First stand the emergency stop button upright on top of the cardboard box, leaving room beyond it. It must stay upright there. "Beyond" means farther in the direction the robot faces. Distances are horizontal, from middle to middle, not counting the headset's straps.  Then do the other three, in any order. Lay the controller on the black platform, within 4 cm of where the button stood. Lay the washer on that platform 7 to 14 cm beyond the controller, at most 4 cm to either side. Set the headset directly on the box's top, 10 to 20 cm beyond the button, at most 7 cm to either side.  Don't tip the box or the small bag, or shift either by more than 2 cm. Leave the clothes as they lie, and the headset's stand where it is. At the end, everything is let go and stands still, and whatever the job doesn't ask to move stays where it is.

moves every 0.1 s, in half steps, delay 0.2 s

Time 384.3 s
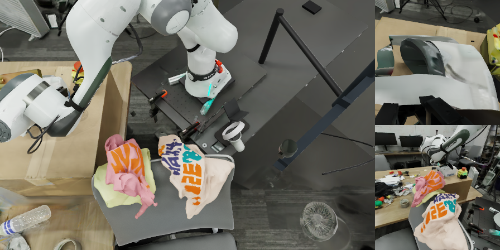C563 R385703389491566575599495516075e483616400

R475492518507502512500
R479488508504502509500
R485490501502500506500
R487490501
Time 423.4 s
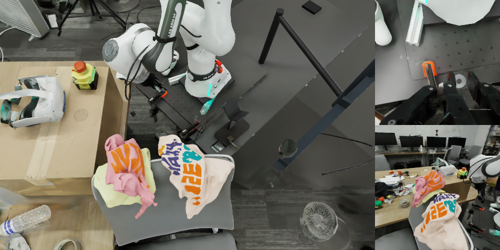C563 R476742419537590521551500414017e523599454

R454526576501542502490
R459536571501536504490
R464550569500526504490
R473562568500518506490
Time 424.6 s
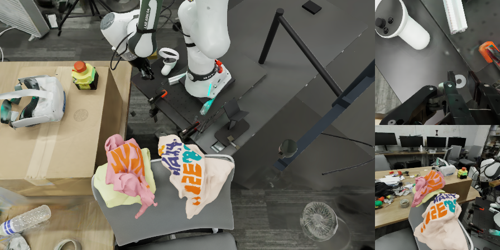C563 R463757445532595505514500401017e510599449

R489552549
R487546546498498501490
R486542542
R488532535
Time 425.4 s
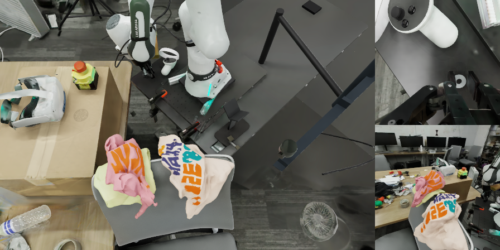C563 R462768455530595504514500401017e493602442

R494530511
R494528511
R494524511
R493518509
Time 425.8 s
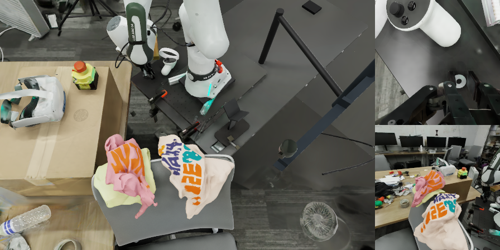C563 R462770455530595504514500401017e489603440

R493514509
R492510507
R492510507
R491510505
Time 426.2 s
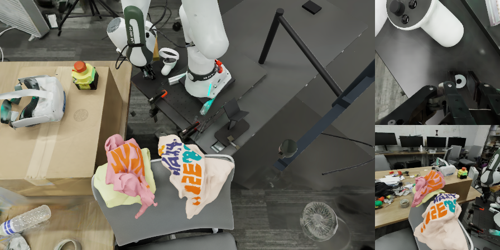C563 R462772455530595505514500401017e486604439

R494510507
R496508506
R500504504
R498502501
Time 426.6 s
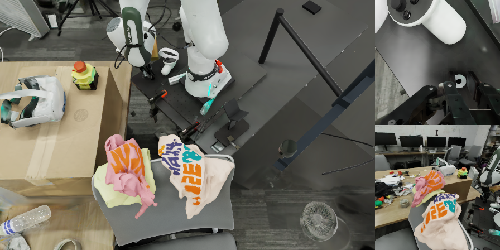C563 R461772456530595504515500401017e485605438

hold
hold
R499498498501500502516
R499498498501500502516
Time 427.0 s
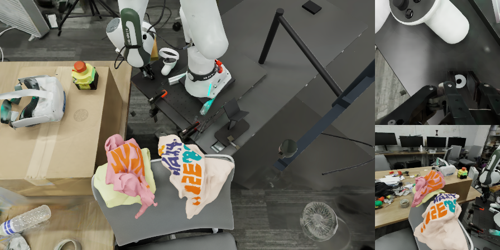C563 R461773456531595504515500401017e484605438

R499498498501500502516
R502498499500500500508
hold
hold
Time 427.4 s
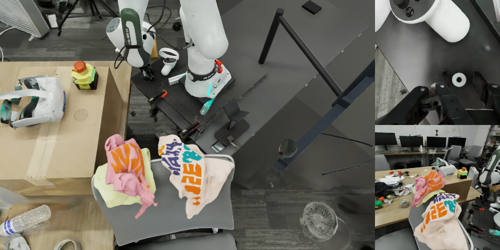C563 R460773456530595504515500401033e484605438

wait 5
R500476496
R498454494
R494418490
R488388481
R486384475495504504500
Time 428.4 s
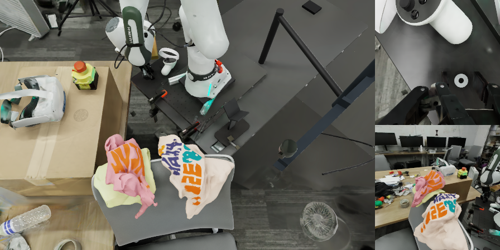C563 R461771458531595507517501402033e488604439

R486392475496506506500
R490424480496506506500
R498454488497504503500
R503478497
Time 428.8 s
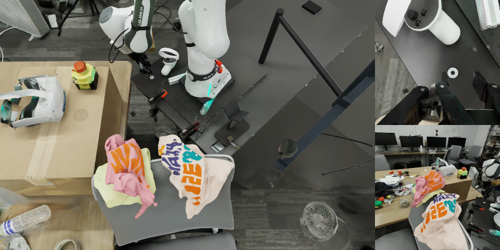C563 R459757456531595506517501402033e507599449

R506490500
R506496504
R506496504
R504496505
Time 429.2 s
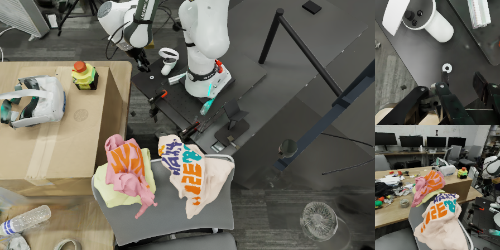C563 R458753454530595504517499401033e514599453

R503496501
hold
hold
hold
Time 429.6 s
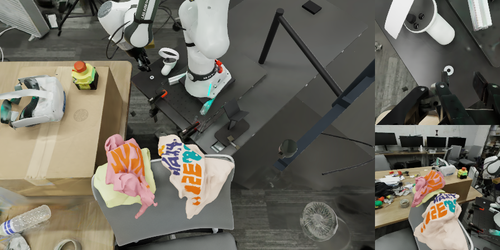C563 R459753455531595505516500401033e515599453

hold
hold
hold
hold
